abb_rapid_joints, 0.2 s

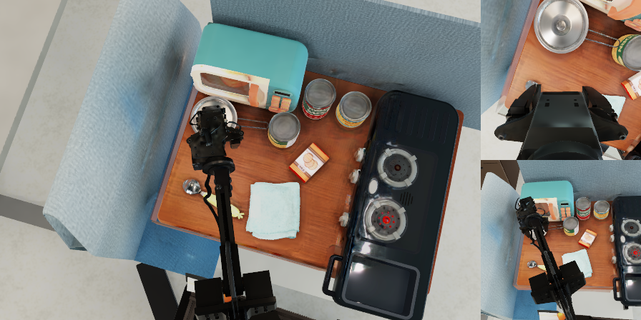R joints 24 15 -8 1 77 -2, 345 156 151, 3 2 -100, 42 -91 -1, 51. Camera 147 46 1039, 20 6 -98, 28 -96 -1
MoveAbsJ [24.1,14.8,-7.6,0.9,76.8,-1.9], vmax, fine, tool0;
g_MoveTo 50.6;

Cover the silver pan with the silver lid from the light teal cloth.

MoveAbsJ [23.8,15.9,-9.1,0.8,79.5,-2.3], vmax, fine, tool0;
g_MoveTo 51.4;
